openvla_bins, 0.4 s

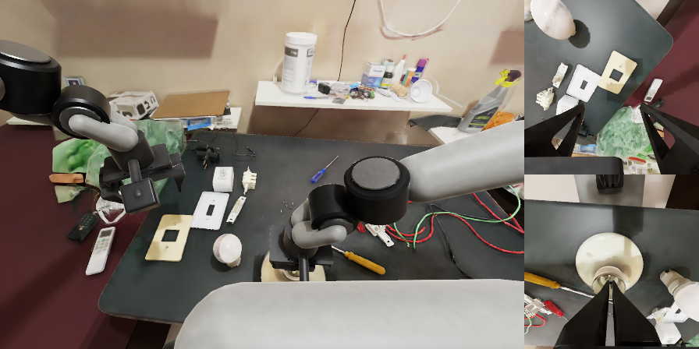R 64 178 415, 0 70 72, -100 -4 4, 5. L -216 39 425, -1 70 71, -90 30 -31, 88. Base. Camera 487, 0 -70 -71

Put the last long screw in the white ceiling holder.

127 135 133 128 127 129 49 128 128 128 128 128 128 253 128 128 128
